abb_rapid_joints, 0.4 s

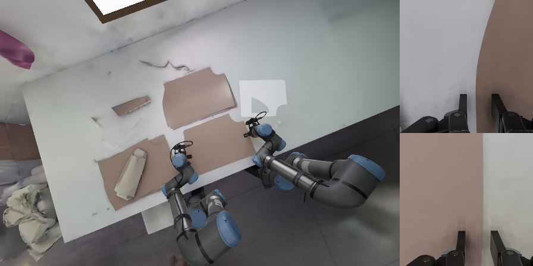R joints -64 -91 -144 -35 90 27, 356 -271 15, 0 0 -100, -3 -100 0, 25. L joints -74 -94 -141 -35 90 27, 377 267 13, 0 0 -100, -21 -98 0, 25. Camera 409 122 1238, 8 -3 -100, -37 -93 0
T_ROB_R: MoveAbsJ [-63.7,-90.9,-143.9,-35.0,90.1,27.3], vmax, fine, tool0;
T_ROB_R: g_MoveTo 25.2;
T_ROB_L: MoveAbsJ [-74.4,-94.2,-140.7,-35.3,90.1,26.9], vmax, fine, tool0;
T_ROB_L: g_MoveTo 24.8;

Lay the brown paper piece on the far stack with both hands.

T_ROB_R: MoveAbsJ [-63.5,-90.9,-143.9,-35.0,90.1,27.5], vmax, fine, tool0;
T_ROB_R: g_MoveTo 0.1;
T_ROB_L: MoveAbsJ [-74.6,-93.8,-140.7,-35.7,90.1,26.7], vmax, fine, tool0;
T_ROB_L: g_MoveTo 0.0;
